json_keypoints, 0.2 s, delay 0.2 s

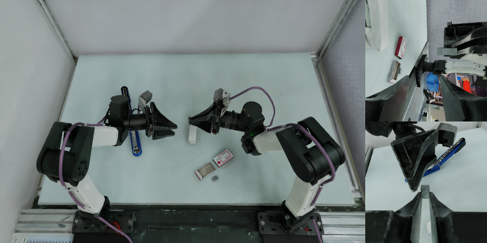R 306 3 171, 21 98 4, 97 -20 -10, 12. L 293 80 136, 21 -95 -21, -2 -22 97, 47. Camera -170 3 961, 51 4 -86, 2 -100 -4
{"right": {"points": [281.1, -113.9, 165.9, 290.3, 6.6, 172.2, 321.1, 0.3, 169.0]}, "left": {"points": [267.1, 194.5, 161.5, 292.2, 72.7, 168.4, 293.5, 87.7, 103.2]}}

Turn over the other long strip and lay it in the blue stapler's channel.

{"right": {"points": [282.8, -112.0, 178.5, 284.5, 8.3, 189.3, 312.2, 4.6, 189.7]}, "left": {"points": [257.6, 168.1, 182.6, 293.9, 54.1, 217.7, 294.5, 53.5, 149.9]}}
